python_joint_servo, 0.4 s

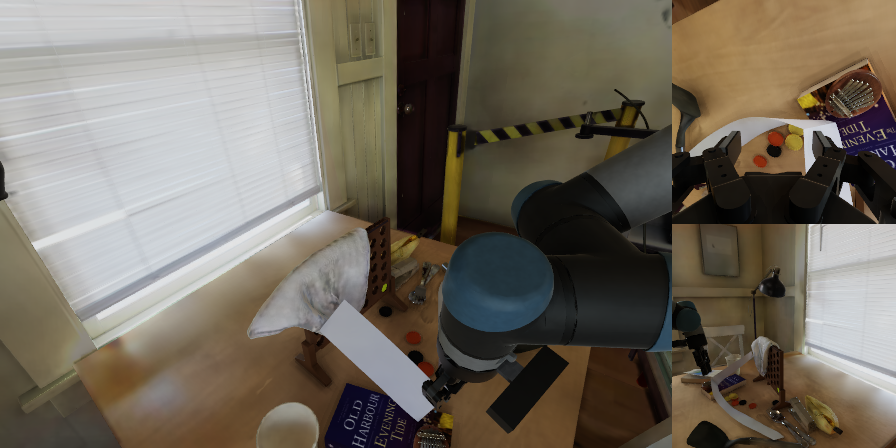R joints -180 -80 116 -124 -112 225, 484 40 143, -3 -38 -93, 70 65 -29, 66. Camera 567 374 581, 20 -86 -48, -98 -17 -10
arm.servo_j([-3.143, -1.388, 2.022, -2.166, -1.958, 3.934])
arm.gripper.move(0.066)

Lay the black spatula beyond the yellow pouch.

arm.servo_j([-3.268, -1.482, 2.190, -2.368, -2.044, 2.985])
arm.gripper.move(0.038)
